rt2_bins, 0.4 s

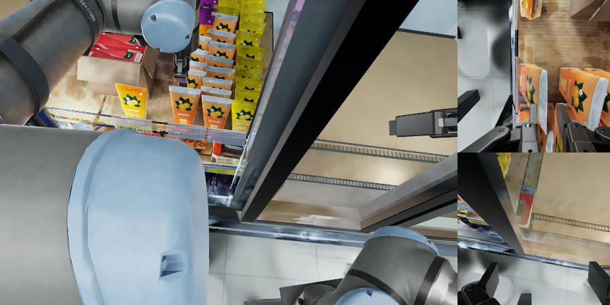R 262 -314 675, 47 -3 -88, -2 -100 2, 87. L 586 18 429, 0 0 -100, 98 -18 0, 22. Camera 76 35 1007, 44 -16 -88, -14 -98 11

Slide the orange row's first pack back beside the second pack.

0 128 128 128 128 128 128 0 124 127 101 128 128 128 192
